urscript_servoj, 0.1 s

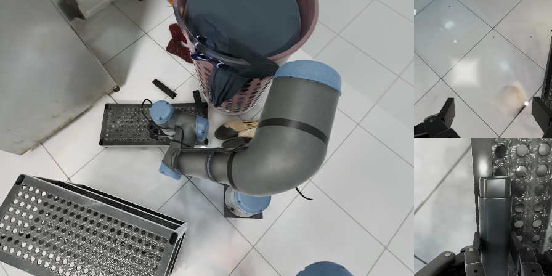R joints -110 -95 -139 -41 89 -21, 276 -489 66, -9 0 -100, 2 -100 -1, 34. L joints -46 -53 -110 -84 71 39, 373 297 488, 48 1 -88, 0 -100 -1, 88. Camera 149 -203 999, 1 -30 -95, -100 -3 0
servoj([-1.9204, -1.6563, -2.4184, -0.7241, 1.5455, -0.3735]) # right
rq_move(155) # right
servoj([-0.8035, -0.9317, -1.9227, -1.4743, 1.2413, 0.6894]) # left
rq_move(0) # left

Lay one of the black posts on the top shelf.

servoj([-1.9193, -1.6420, -2.4108, -0.7465, 1.5456, -0.3724]) # right
rq_move(197) # right
